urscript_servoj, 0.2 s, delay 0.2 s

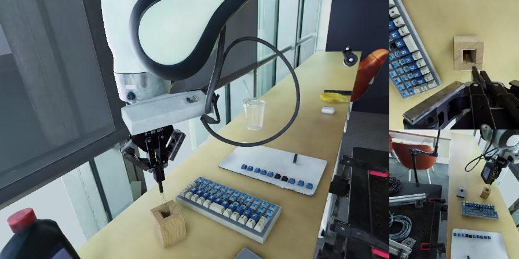R joints 21 43 2 -84 -2 129 49, 666 282 173, 2 0 -100, 41 91 1, 8. Camera 352 557 450, 56 -72 -41, -81 -57 -9
servoj([0.3717, 0.7559, 0.0394, -1.4685, -0.0428, 2.2467, 0.8475])
rq_move(233)

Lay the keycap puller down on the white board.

servoj([0.3595, 0.6114, 0.0110, -1.6090, -0.0530, 2.2565, 0.8323])
rq_move(255)
